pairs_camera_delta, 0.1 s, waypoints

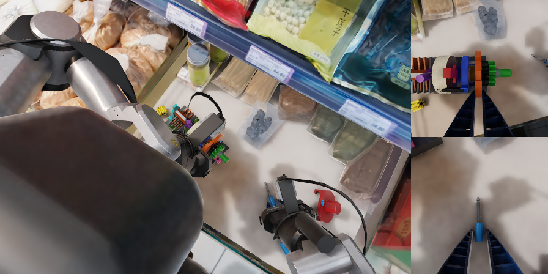R 184 182 862, -14 -18 97, 96 -25 10, 21. L -12 41 796, 33 -2 94, 70 67 -23, 10. Camera 886, 0 -33 -94

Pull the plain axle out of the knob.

R: position x=+0 y=+3 z=-22 rotation rx=+0.1 ry=-0.3 rz=+0.0 grip=-1 | L: position x=+2 y=-3 z=-3 rotation rx=+0.3 ry=+0.1 rz=+0.2 grip=-5
